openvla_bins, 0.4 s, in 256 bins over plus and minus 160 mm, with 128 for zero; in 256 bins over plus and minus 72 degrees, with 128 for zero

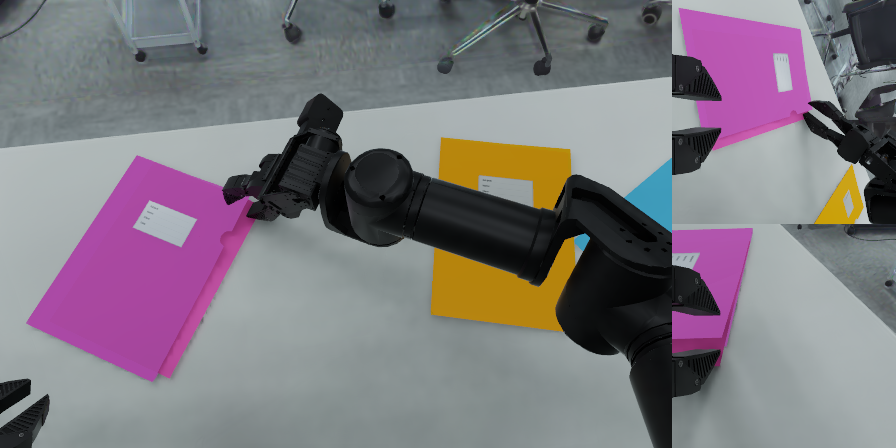R -151 -35 825, -53 12 84, 76 51 40, 34. L -352 203 577, 44 -36 82, 83 52 -22, 27. Camera 770, 0 -39 -92

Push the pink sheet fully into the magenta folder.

128 129 128 128 128 128 83 128 128 128 128 128 128 65
